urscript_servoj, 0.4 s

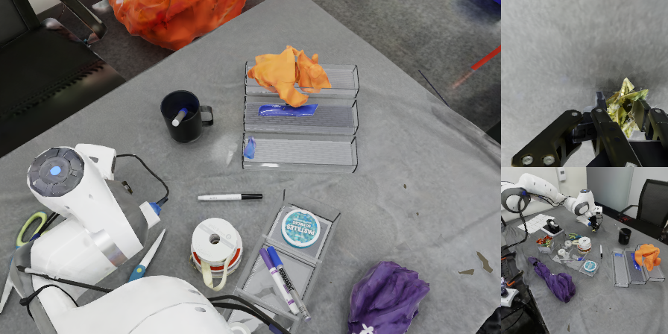R joints -2 72 1 -55 -2 141 0, 836 -20 22, 25 -1 -97, 3 100 0, 31. Camera 425 -63 804, 35 -29 -89, -64 -77 0
servoj([-0.0412, 1.2488, 0.0257, -0.9533, -0.0403, 2.4601, -0.0071])
rq_move(165)

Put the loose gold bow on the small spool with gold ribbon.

servoj([-0.1171, 0.7947, 0.0426, -1.5436, -0.0269, 2.5919, -0.0686])
rq_move(255)
